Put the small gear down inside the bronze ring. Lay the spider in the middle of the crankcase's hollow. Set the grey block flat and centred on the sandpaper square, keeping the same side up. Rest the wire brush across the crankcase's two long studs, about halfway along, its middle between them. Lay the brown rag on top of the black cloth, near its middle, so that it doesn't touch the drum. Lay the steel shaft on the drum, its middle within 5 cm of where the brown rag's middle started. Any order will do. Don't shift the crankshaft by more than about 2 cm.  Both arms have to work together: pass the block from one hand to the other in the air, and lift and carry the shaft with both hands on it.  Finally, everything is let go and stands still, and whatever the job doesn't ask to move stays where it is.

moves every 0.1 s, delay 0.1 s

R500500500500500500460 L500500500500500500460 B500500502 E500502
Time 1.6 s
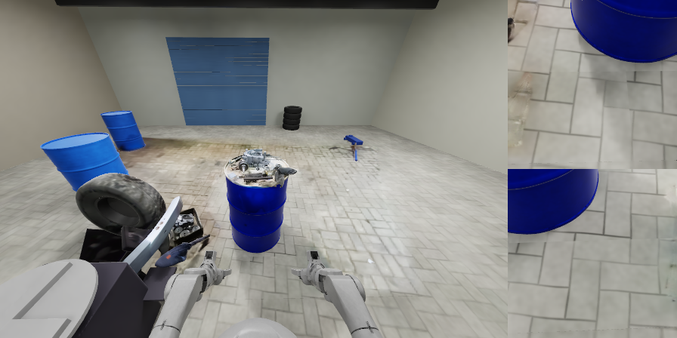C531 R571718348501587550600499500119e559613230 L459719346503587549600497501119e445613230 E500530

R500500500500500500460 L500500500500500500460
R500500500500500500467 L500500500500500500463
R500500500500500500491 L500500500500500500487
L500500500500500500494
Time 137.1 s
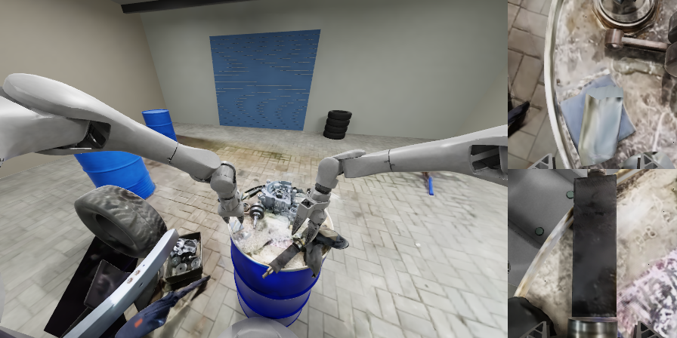C531 R549650348479596484438499578055e616535299 L476649369500596527600500501054e425507314 E500530

done
